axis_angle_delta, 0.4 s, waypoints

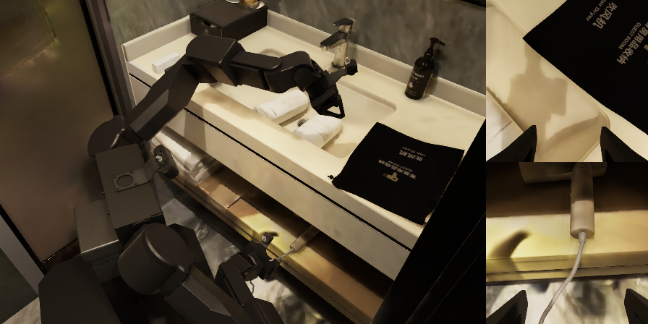R 467 -117 -367, 78 31 -55, 36 -93 0, 69. L 668 -54 120, 62 -23 -75, -36 -93 -1, 46. Base. Camera 110 -705 760, 28 64 -71, 92 -40 0

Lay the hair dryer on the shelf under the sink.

right position: 0.0 0.1 0.0; rotation: 0.13 0.93 -0.35 0.4; gripper: 7.0
left position: 0.1 0.0 0.1; rotation: -0.36 0.91 0.19 0.3; gripper: 4.6
base: -2.0 0.0 0.0
